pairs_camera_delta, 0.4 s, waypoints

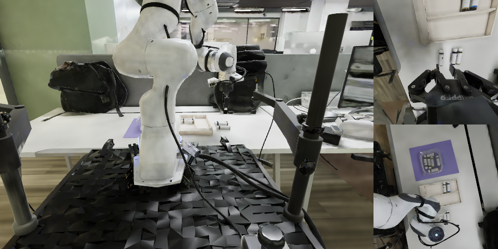R 213 -75 1161, 0 94 34, 9 -34 94, 39. Camera 443, 0 -94 -35

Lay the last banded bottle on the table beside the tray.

done
